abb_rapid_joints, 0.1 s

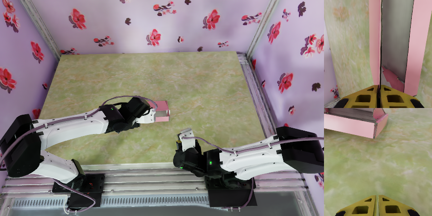R joints 82 61 12 -3 51 44, 157 -115 65, 81 29 -51, 34 -94 1, 0. L joints -54 82 52 -29 -31 45, 268 83 128, 67 -6 -74, -74 -2 -67, 1. Camera -181 -34 848, 54 0 -84, -2 -100 -1
T_ROB_R: MoveAbsJ [82.3,60.5,11.5,-2.8,50.6,44.4], vmax, fine, tool0;
T_ROB_R: g_MoveTo 0.0;
T_ROB_L: MoveAbsJ [-54.3,81.5,52.0,-29.1,-31.0,44.8], vmax, fine, tool0;
T_ROB_L: g_MoveTo 0.9;

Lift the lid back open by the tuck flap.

T_ROB_R: MoveAbsJ [82.3,60.5,11.5,-2.8,50.5,44.4], vmax, fine, tool0;
T_ROB_L: MoveAbsJ [-53.0,79.6,53.2,-29.0,-25.9,48.9], vmax, fine, tool0;
T_ROB_L: g_MoveTo 0.0;
